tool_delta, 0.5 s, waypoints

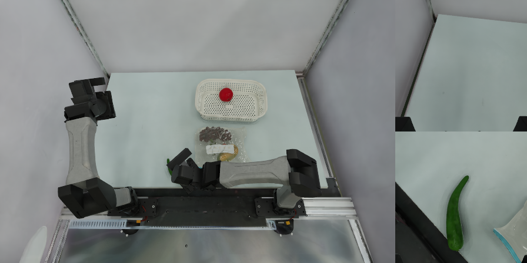R -57 853 261, -41 81 43, 71 -1 70, 43. L -379 710 496, -10 71 70, 99 0 14, 38. Camera 955, -3 87 50, 100 3 0

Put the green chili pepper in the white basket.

R486485507500497498501 L500500500500500500499
